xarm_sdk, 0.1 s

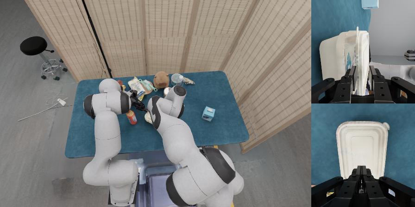R 400 -19 194, 13 22 -97, -86 51 0, 1. L 471 101 91, -49 -84 -21, -11 -18 98, 20. Camera -99 38 1171, 50 -1 -87, -2 -100 0
right.set_servo_cartesian([400.1, -18.9, 194.1, -179.9, 15.1, -120.3])
right.set_gripper_position(13)
left.set_servo_cartesian([471.2, 101.5, 91.2, 102.3, -0.2, -30.2])
left.set_gripper_position(204)

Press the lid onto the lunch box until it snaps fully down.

right.set_gripper_position(0)
left.set_servo_cartesian([476.0, 109.1, 95.5, 104.9, -0.2, -30.2])
left.set_gripper_position(199)
